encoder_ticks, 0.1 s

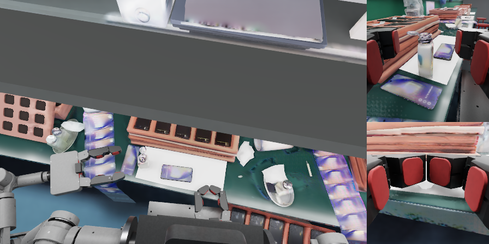R joints 62 -95 -138 -52 35 -71 -39, 265 -76 33, 99 13 -5, 13 -99 -2, 1. L joints -60 -46 56 -87 -132 97 98, 306 353 146, 32 -94 -13, -95 -31 -6, 106. Camera 79 54 1171, 41 2 -91, 9 -100 2
2755,962,483,1459,2448,1239,1607,1,1361,1521,2686,1060,541,3147,3161,106

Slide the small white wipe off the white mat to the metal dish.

2752,967,479,1461,2446,1234,1611,0,1355,1520,2695,1072,544,3150,3168,106
